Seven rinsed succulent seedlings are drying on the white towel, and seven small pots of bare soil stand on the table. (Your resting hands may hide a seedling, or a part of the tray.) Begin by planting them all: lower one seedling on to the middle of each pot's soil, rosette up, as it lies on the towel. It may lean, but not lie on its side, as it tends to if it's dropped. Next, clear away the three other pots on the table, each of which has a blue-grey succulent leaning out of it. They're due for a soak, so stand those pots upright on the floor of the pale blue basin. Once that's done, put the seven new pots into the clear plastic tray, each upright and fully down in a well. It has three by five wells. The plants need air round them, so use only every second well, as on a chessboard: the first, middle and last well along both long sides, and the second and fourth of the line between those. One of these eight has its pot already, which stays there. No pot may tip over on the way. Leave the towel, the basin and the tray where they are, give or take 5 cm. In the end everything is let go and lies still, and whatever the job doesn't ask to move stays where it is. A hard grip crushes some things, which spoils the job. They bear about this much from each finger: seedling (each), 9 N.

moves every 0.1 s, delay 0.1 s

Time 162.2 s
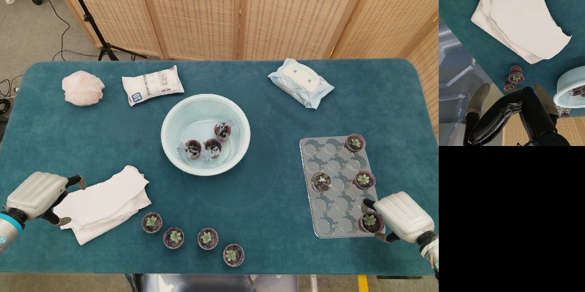C568 R593689273465593486464501593051e609583225 L410670284550585485528500596069e379586191

R509503504
R508505504
R507505503
R506504502
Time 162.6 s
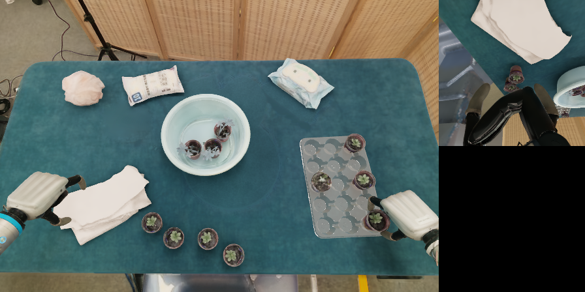C568 R597690275465593487467501594051e610585225 L410670284550585485528500596069e379586191

R506504501
R506504501501501500500
R506504501
R505503501
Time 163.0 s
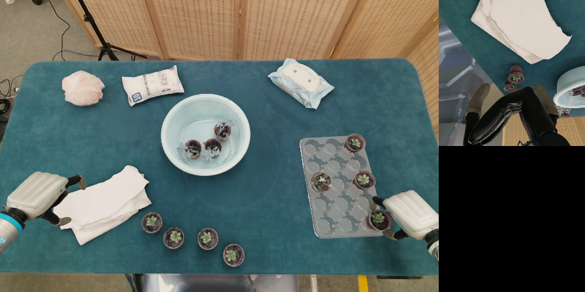C568 R600692275465593488467500594051e610587224 L410670284550585485528500596069e379586191

R502501502
hold
hold
hold
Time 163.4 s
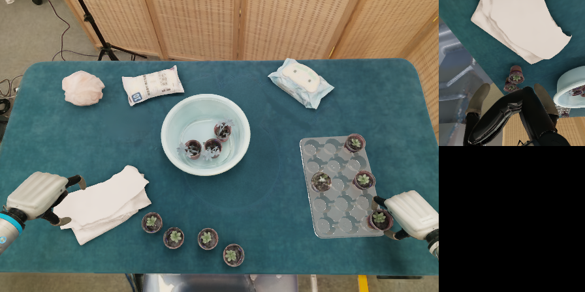C568 R601693275464593488468500595051e610589224 L410670284550585485528500596069e379586191

R500507500
R500515500
R500519499
R500519501
R500514501
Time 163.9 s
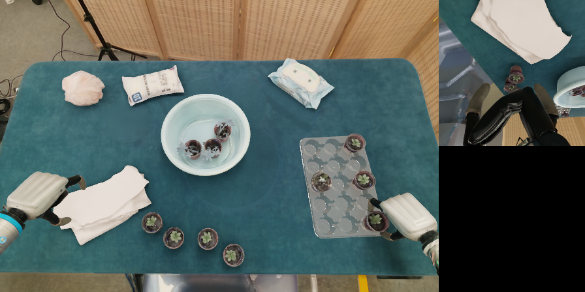C568 R601699275465593488467500594051e610594224 L410670284550585485528500596069e379586191

R500508501
R501503501500501500529
R500501501500500500529
R500500500500500500513
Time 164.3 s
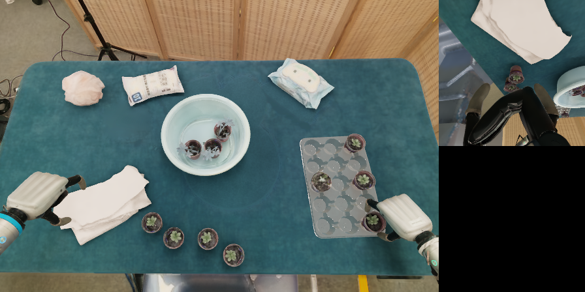C568 R601702275465593488467500595060e609598224 L410670284550585485528500596069e379586191

R500500500500500500505
hold
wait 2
R498489500
R496479499
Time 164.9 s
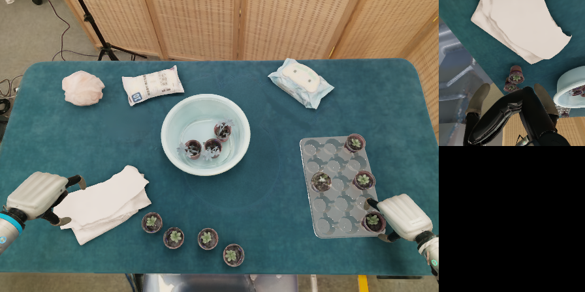C568 R601701275465593488468500595066e610596224 L410670284550585485528500596069e379586191

R485476498500497500500
R473479496501494500500
R466485494501490500500
R466489493501487499500
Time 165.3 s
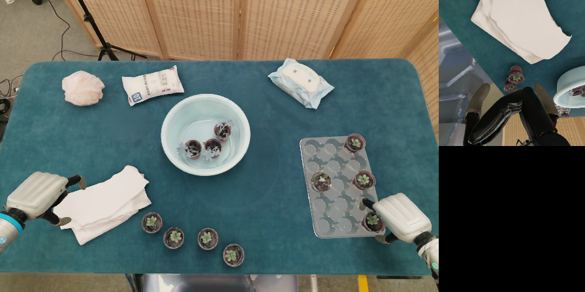C568 R591692273466593486460499592066e609588225 L410670284550585485528500596069e379586191

R466493493501486499500
R466494493501486500500
R467496492501486499500
R467497493501486499500
